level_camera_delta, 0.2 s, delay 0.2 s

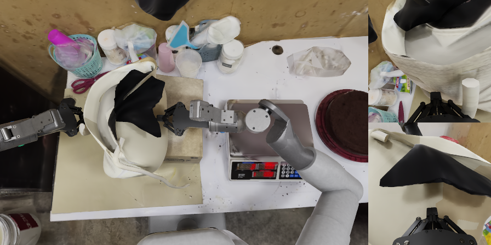R -68 598 207, -97 20 11, 7 -21 97, 0. L -267 611 223, 68 56 47, 32 36 -88, 0. Camera 975, 0 95 31, 100 0 0

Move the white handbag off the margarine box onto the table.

R471493472501496502500 L495495476500505499500
